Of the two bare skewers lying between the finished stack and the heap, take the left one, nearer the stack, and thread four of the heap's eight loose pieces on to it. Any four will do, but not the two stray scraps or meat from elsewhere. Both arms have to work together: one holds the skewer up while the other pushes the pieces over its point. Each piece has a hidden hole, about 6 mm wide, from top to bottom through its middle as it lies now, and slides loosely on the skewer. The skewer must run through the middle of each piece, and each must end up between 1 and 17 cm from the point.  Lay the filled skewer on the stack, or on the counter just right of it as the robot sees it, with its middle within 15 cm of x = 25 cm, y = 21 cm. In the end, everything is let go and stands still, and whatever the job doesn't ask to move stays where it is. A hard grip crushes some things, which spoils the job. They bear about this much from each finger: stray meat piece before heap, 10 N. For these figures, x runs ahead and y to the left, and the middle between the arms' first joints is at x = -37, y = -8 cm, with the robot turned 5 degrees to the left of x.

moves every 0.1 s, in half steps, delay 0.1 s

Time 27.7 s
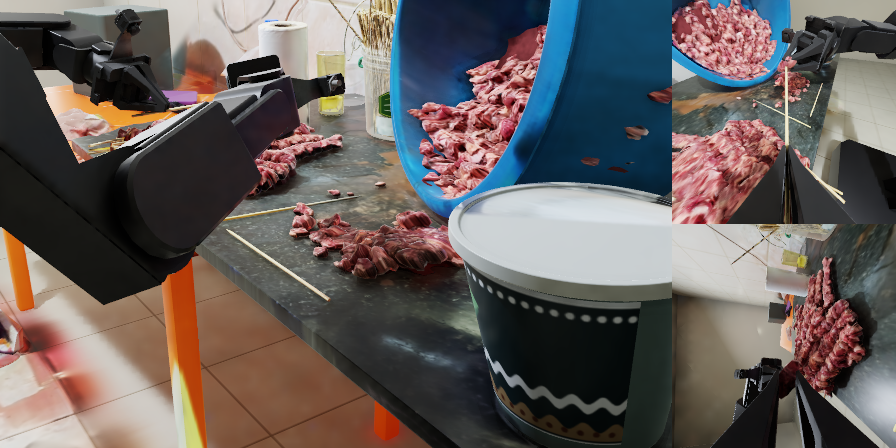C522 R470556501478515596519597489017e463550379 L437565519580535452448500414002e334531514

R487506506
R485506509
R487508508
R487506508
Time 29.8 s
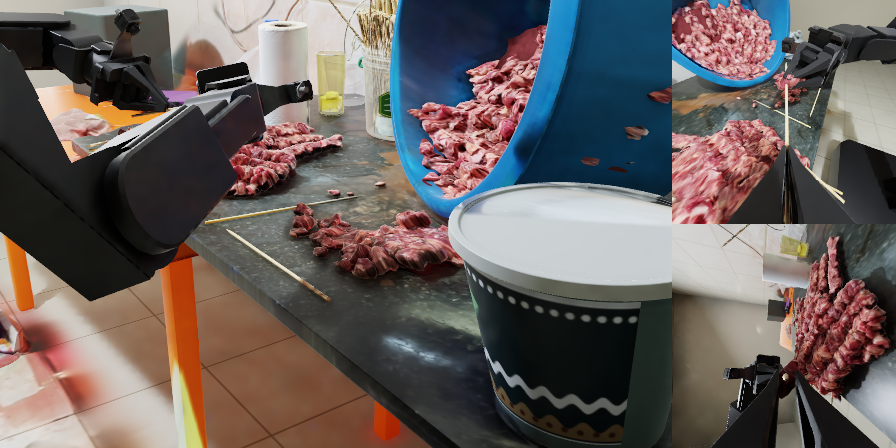C522 R460559506478516596519597488017e460551383 L437565519580535451448500414002e334531514

R504498501
R502496502
R502496500
hold
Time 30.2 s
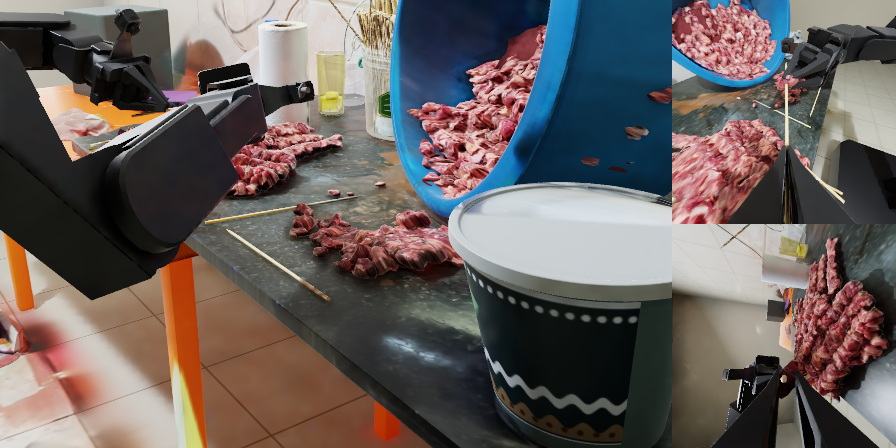C522 R460560506478516596519597488017e460551383 L437565519580535451448500414002e334531514

hold
R500498500500500500516
R502498500500500500516
R500498500500500500513
hold
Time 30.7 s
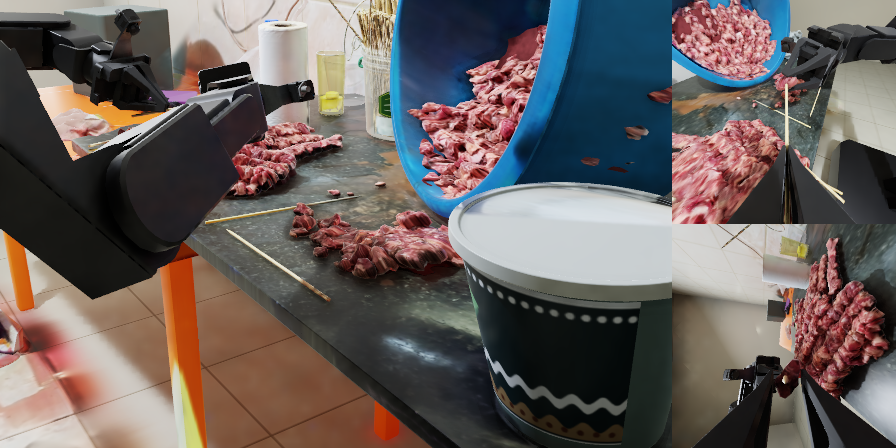C522 R461559506478516596519597488031e460551383 L437565519580535451448500414002e334531514

hold
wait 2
R504498487
R508496474
R515494450497502494500
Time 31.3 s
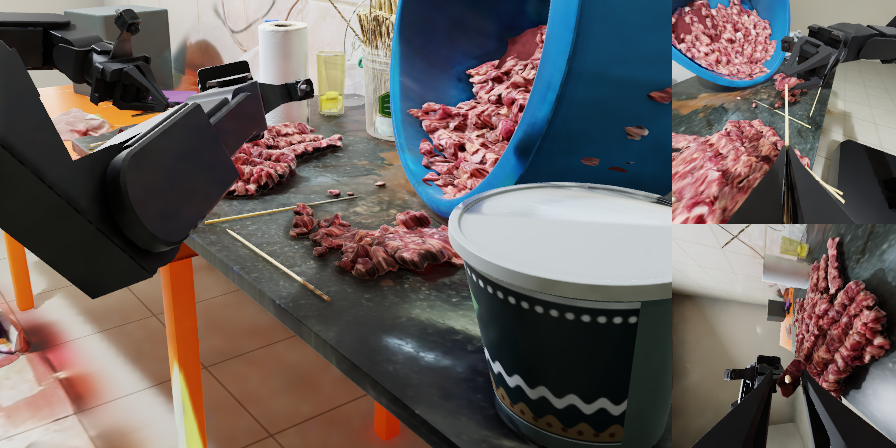C522 R460558506478516596519597489031e461551382 L437565519580535451448500414002e334531514

R532504427488506488500
R524508441490506490500
R521504447489506484505
R522506441480506479505
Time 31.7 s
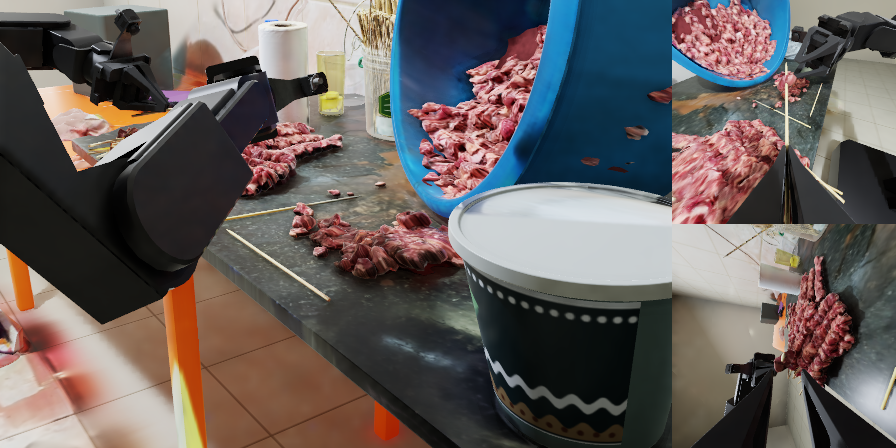C522 R466558496483523596525595481032e465550373 L437565519580535451448500414002e334531514

R513500451487502484500
R535502449486506480500
R539506448479508475500
R529494458486504480500
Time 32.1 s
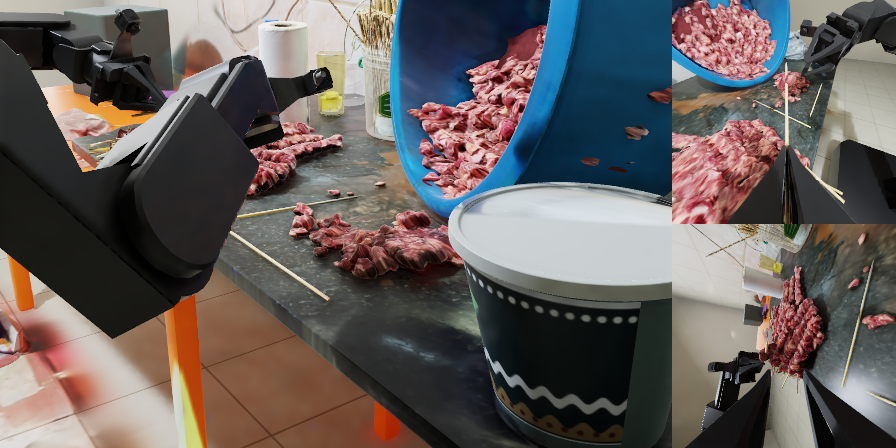C522 R470560487490538592534588468035e469548367 L437565519580535451448500414002e334531514

R539496456486506480500
R544508451481508475500
R535506459486506480500
R543506458484506480500
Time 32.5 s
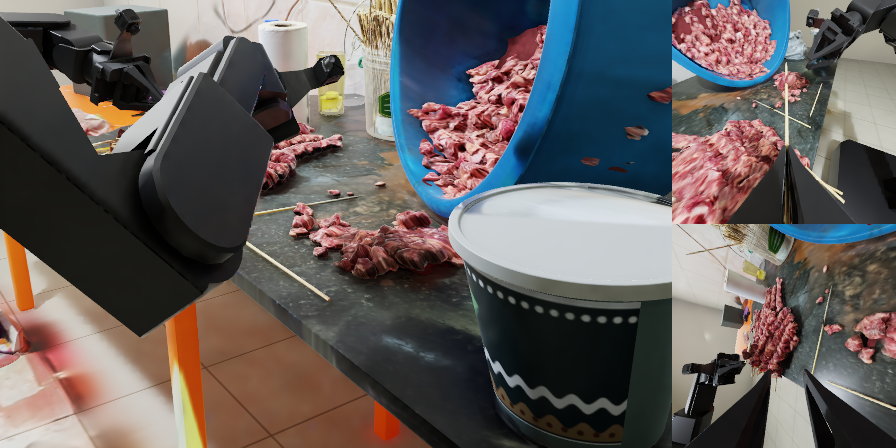C522 R477561478500549587544578456035e474544361 L437565519580535451448500414002e334531514

R545510455480506477500
R538506463484506480500
R546510461484508480500
R545518459480506477500
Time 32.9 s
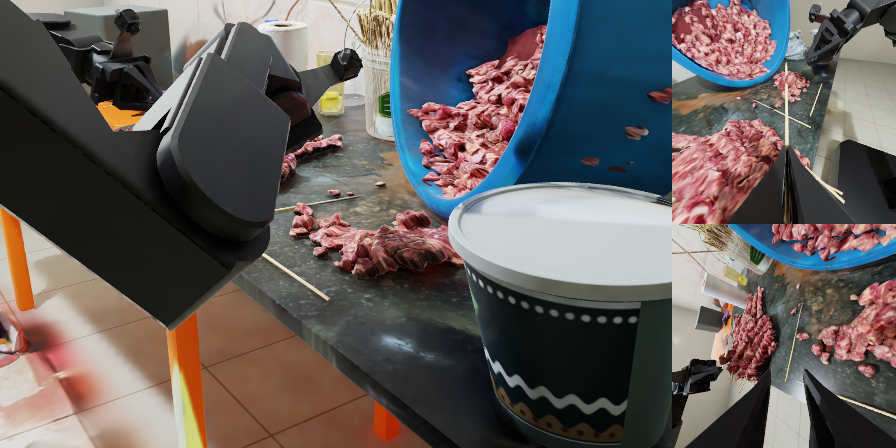C522 R485563471511558581551567445035e478539357 L437565519580535451448500414002e334531514

R540512464485506482500
R550514462484508480500
R552522460477508476500
R541518466483506483500
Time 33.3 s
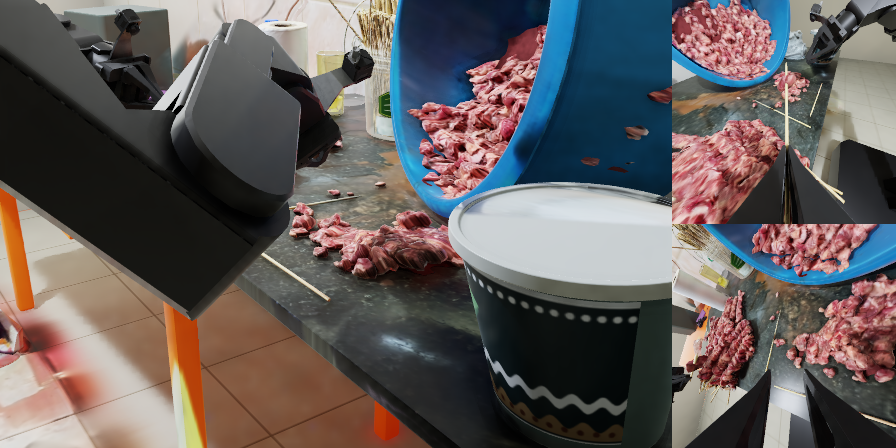C522 R492566465522565573556552436035e481535356 L437565519580535451448500414002e334531514

R547520465484508480500
R558534459477510476500
R547532465481508483500
R553532466481510483500
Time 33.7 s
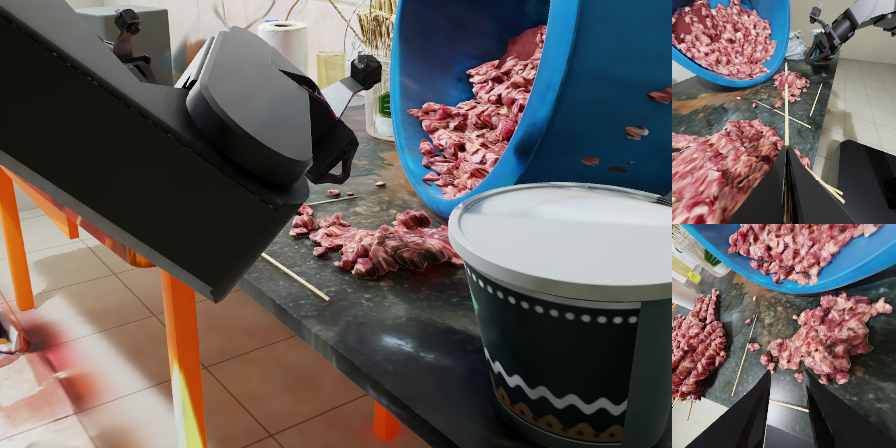C522 R499570460534569564560536428035e483531356 L437565519580535451448500414002e334531514

R553536466480510479500
R545536469483508483500
R534534476485508484500
R531532480485508486500
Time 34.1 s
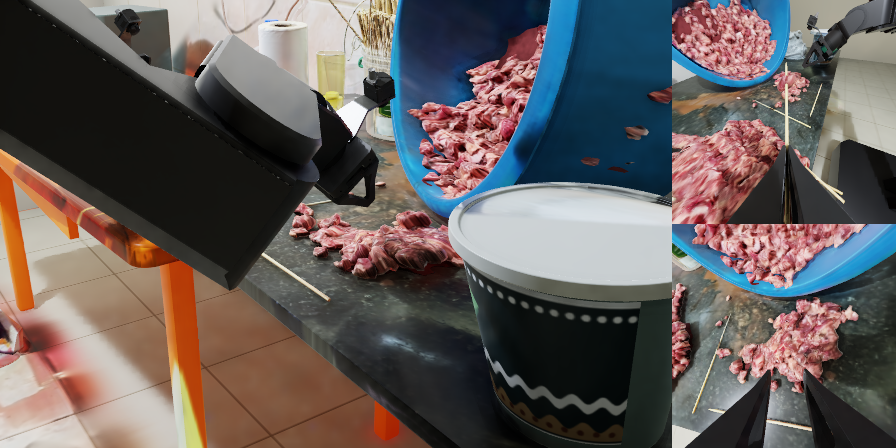C522 R506576455545571554559521422035e485529357 L437565519580535451448500414002e334531514

R526532485486506488500
R521524490490504490500
R512518498492502491500
R508514501495502493500
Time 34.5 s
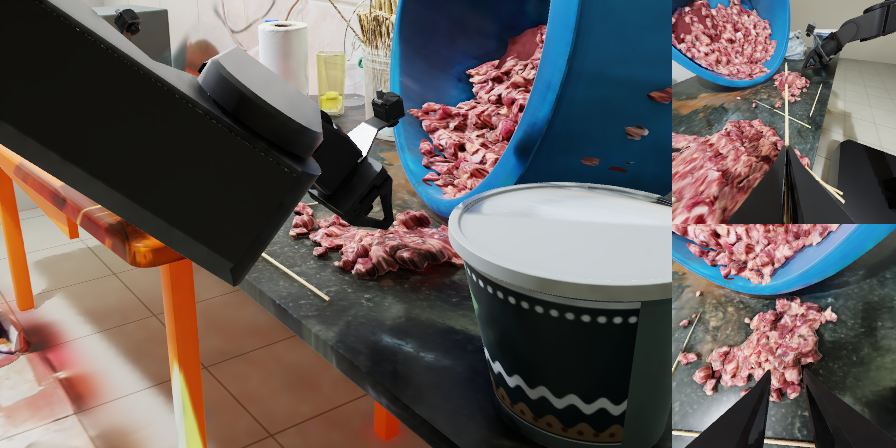C522 R511582451552572546557510419035e485529358 L437565519580535451448500414002e334531514

R506510501497502494500
R504510501495502493500
R502514502492504491500
R501518504490502492500
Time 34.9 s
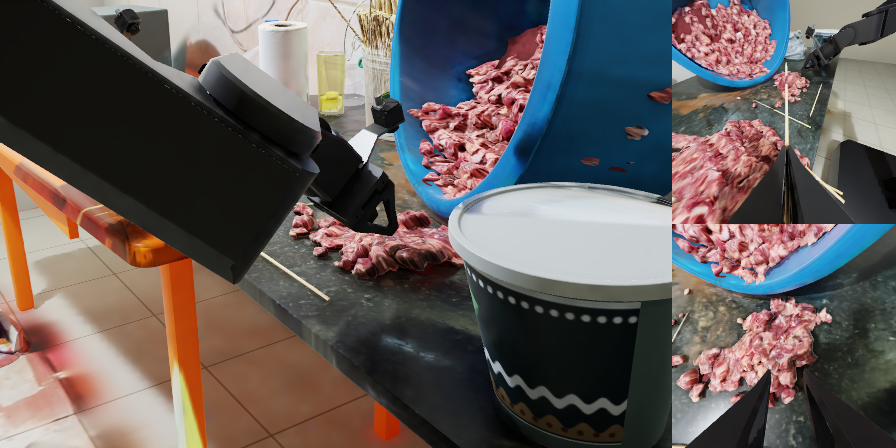C522 R512584450556571543556505417035e484529360 L437565519580535451448500414002e334531514

R501512506493502493500
R505506503497502494500
R503500506
R503500504
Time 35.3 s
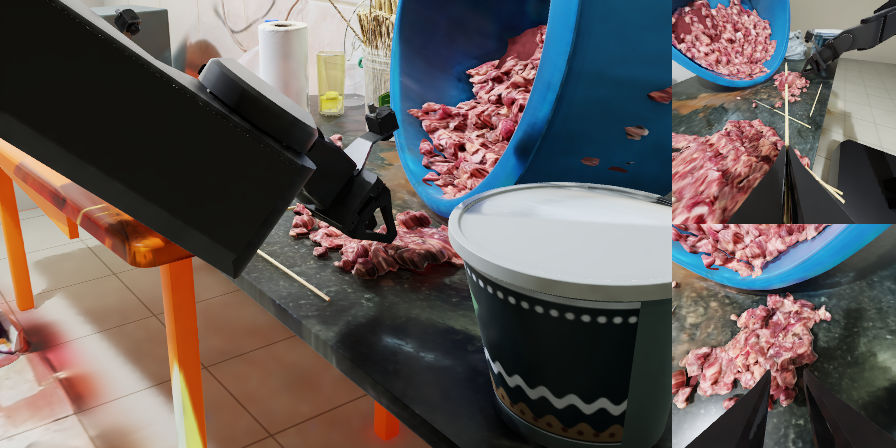C522 R512586450559571539555500417035e484529363 L437565519580535451448500414002e334531514

R501500504
hold
hold
hold
hold
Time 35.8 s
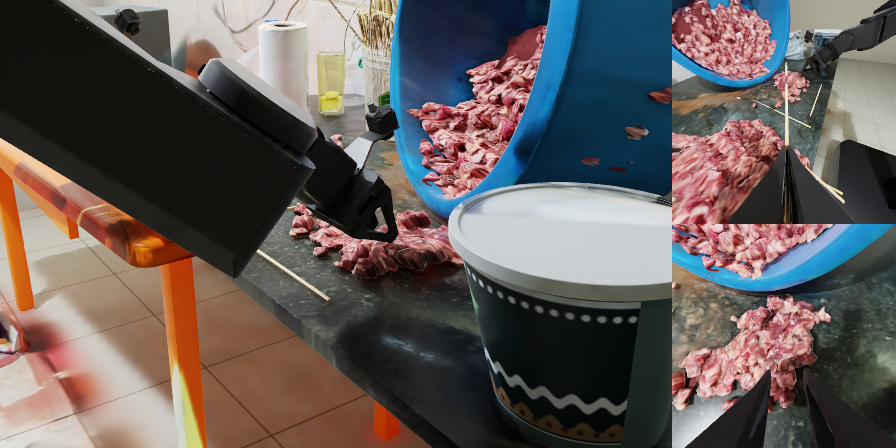C522 R513586451559570539555500417035e484530363 L437565519580535451448500414002e334531514

hold
hold
R498514500
R498524500
R495532497
